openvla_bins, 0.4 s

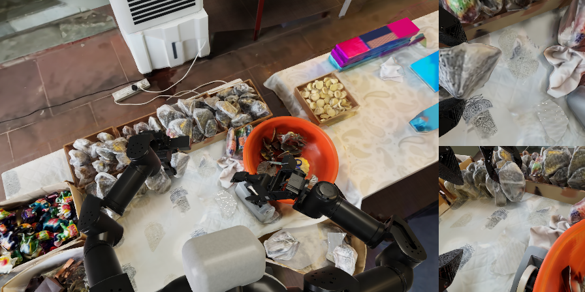R 65 163 1192, -67 17 73, 59 71 38, 92. L -181 78 1355, 25 41 88, 0 91 -43, 68. Camera 1389, 1 -42 -91

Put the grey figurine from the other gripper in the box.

126 128 127 128 127 128 255 129 128 128 128 128 128 76
